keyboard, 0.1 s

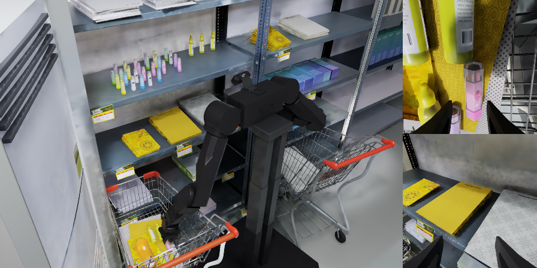R 168 997 1755, -90 19 40, 41 0 91, 55. L -181 1543 1240, -16 99 -2, 90 15 41, 35. Camera 1214, 0 56 83, 100 0 0

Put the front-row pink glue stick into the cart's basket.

L> r4 w1 i1
